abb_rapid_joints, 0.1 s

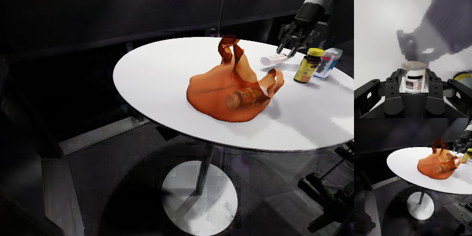R joints -217 -58 86 -105 -72 52, 624 -199 60, 3 37 -93, -100 2 -2, 40. Camera 264 528 261, 66 -42 -62, -52 -85 3
MoveAbsJ [-216.6,-58.2,85.7,-105.3,-71.6,52.3], vmax, fine, tool0;
g_MoveTo 39.5;

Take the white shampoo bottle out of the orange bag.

MoveAbsJ [-216.7,-57.6,86.0,-106.3,-71.5,52.3], vmax, fine, tool0;
g_MoveTo 0.4;
